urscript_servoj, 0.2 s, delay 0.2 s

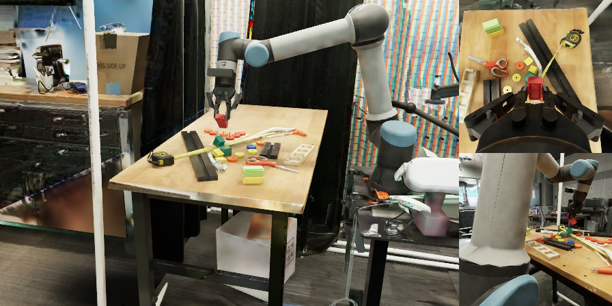R joints -347 -107 -89 -70 109 -75, 615 91 136, 0 33 -94, 100 -2 -1, 30. Camera 189 1500 497, 26 -91 -32, -96 -27 1
servoj([-6.0498, -1.8651, -1.5479, -1.2202, 1.9025, -1.3062])
rq_move(166)

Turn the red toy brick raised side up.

servoj([-6.0338, -2.0643, -1.3596, -1.7390, 2.3384, -2.1734])
rq_move(255)
